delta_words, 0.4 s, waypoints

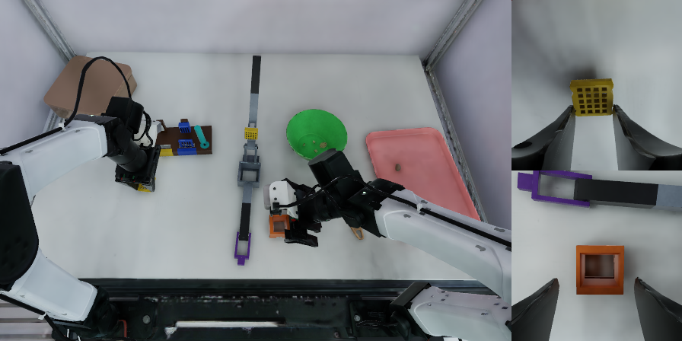R 78 655 194, -72 70 -2, -4 -1 100, 67. L -266 685 301, 3 98 17, 99 0 -13, 35. Camera 715, 1 90 44, 100 -2 0

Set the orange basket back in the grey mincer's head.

R left 3 down 10 away 1 tipnear 1 cw 1 tipright 1 open 1 L right 1 up 10 away 5 tipaway 1 close 14
